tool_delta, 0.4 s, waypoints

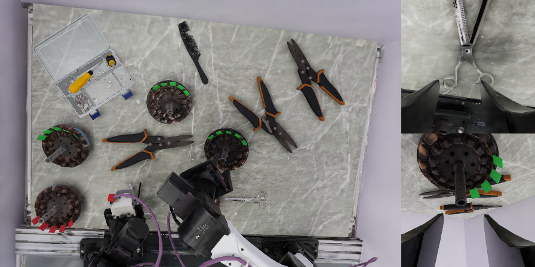R 105 650 -159, 23 94 23, -55 -7 83, 50. L -154 746 -342, -4 96 27, 99 1 11, 51. Camera 804, 8 99 -11, 100 -8 0

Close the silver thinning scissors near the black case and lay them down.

R500500500500500500501 L508506509499507504501
